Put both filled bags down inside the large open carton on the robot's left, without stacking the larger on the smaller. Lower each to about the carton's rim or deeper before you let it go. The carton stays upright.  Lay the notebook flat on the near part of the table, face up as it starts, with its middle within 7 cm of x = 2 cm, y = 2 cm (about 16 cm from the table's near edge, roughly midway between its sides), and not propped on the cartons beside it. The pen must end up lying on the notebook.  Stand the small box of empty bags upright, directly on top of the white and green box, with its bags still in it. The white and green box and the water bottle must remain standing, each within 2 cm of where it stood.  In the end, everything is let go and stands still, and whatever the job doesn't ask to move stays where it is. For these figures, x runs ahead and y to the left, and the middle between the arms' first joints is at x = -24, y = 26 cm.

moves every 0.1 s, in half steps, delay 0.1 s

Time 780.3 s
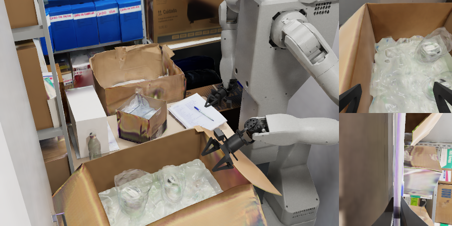C536 R546836728431519430487402486006e587733823 L532774549419550470465499594089e683759573

R498500499506500493540
R497502497512500489540
R496502499515500485535
R493502504519500485521e498472514
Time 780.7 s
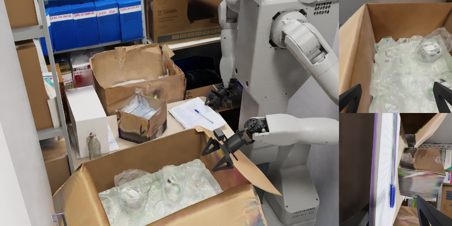C536 R546836726433525430482403483054e587732823 L532774549419550470465499594089e683759573

R495502505519502485509e501472513
R508502515517502484500
R537510525519500478500
R542512541517500484500
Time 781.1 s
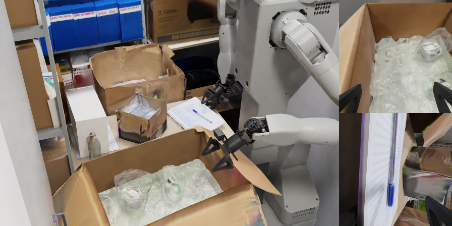C536 R544835725435537433474407474069e585727825 L532774549419550470465499594089e683759573

R539508546513500489500
R540508549512502489500
R543506547512502489500
R535480539509500492500
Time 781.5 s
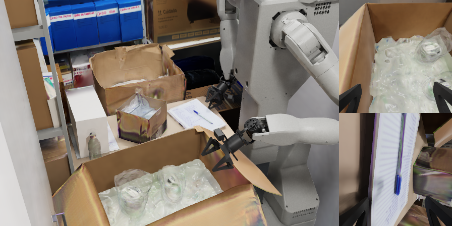C536 R550835732438545436468411468069e584720828 L532774549419550470465499594089e683759573

R530460533506500493500
R510446517503504488500
R496446507501508482500
R478456490494512476500
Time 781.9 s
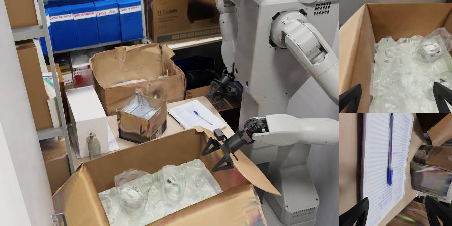C536 R554826735439549437463413468069e580711830 L532774549419550470465499594089e683759573

R463464477491516473500
R458472472492516471500
R455468467489516472500
R457468467489516472500
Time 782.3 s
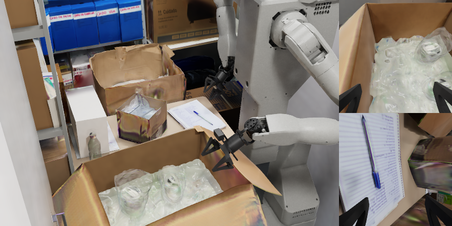C536 R548819731441554440448418478069e576704831 L532774549419550470465499594089e683759573

R457470469490514470500
R457470467490514470500
R455468467489516472500
R458470465489516472500
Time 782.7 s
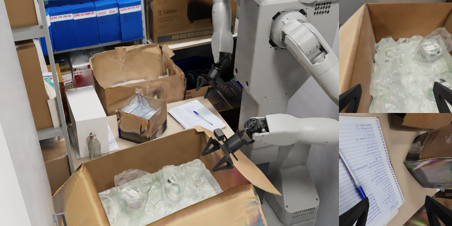C536 R537811723446560441429430494069e572701831 L532774549419550470465499594089e683759573

R460470464490514470500
R458470465490514470500
R456468465487514471500
R458472463489514472500
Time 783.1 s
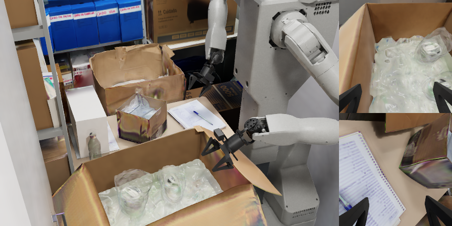C536 R527805715451565442417445509069e570701830 L532774549419550470465499594089e683759573

R459474461489514472500
R455476460491514474500
R456478456491514474500
R457484454493514473500
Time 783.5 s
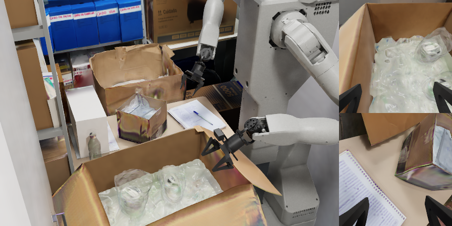C536 R517799708456569442411461521069e568705829 L532774549419550470465499594089e683759573

R457486454493512475500
R455488452493512475500
R452494455494512476500e502592470
R449496452496510478500e501602461
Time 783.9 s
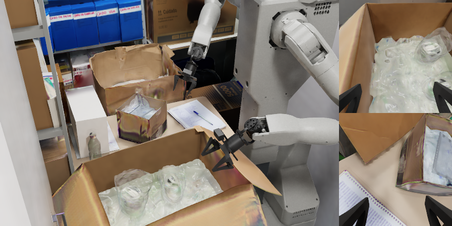C536 R508794699462572443408476531069e566717825 L532774549419550470465499594089e683759573

R454502450496510478500
R469518450499508473500
R453506447499508481500
R465496463499504489500
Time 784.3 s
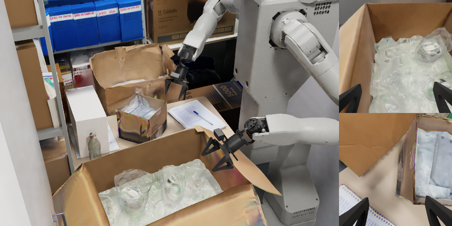C536 R498795691467577446408488538069e565734817 L532774549419550470465499594089e683759573

R474500468499502489500
R479508471500502485500e465522469
R482512470501504484500e461518468
R483502479498502491500
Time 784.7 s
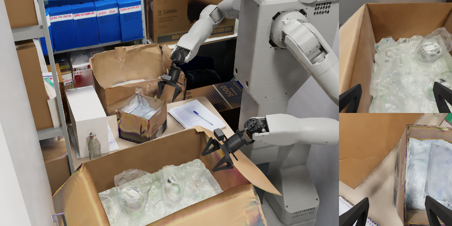C536 R492796686470580447409493541069e560742810 L532774549419550470465499594089e683759573

R478492481497502495500
R488504484500502492500
R493512488501502490500e472496488
R499508481499500489500e469490491
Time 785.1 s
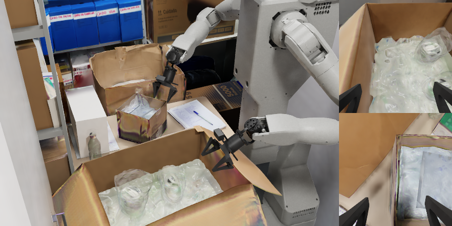C536 R486795683470580449410495544069e555744806 L532774549419550470465499594089e683759573

R494498486498498491500
R477490493
R490504493500500494500
R498508491500500492500e474486495
